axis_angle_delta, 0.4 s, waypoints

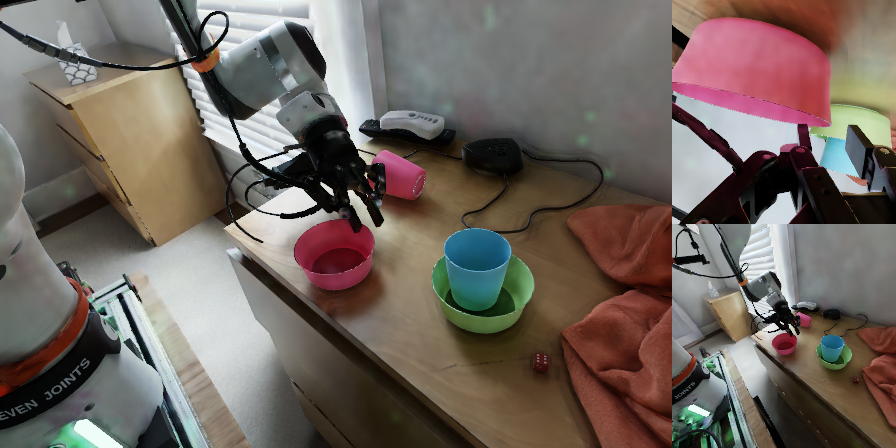R 402 7 60, -25 -86 -45, 96 -17 -21, 33. Camera 124 -398 450, 38 69 -62, 79 -59 -16

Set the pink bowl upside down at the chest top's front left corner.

position: -0.2 -0.8 -0.8; rotation: 0.27 -0.64 -0.72 0.1; gripper: 0.0
